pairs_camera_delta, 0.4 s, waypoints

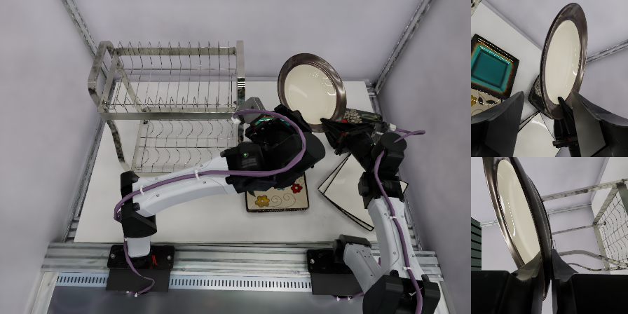R 249 -95 809, -40 -74 55, -9 62 78, 6. L 121 -89 704, 4 -77 64, 67 -45 -58, 56. Camera 968, 0 -50 -87

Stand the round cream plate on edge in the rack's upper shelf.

R: position x=+0 y=-8 z=-15 rotation rx=+3.7 ry=+0.4 rz=-0.5 grip=-6 | L: position x=+0 y=+0 z=+0 rotation rx=+0.0 ry=-0.1 rz=+0.1 grip=-1
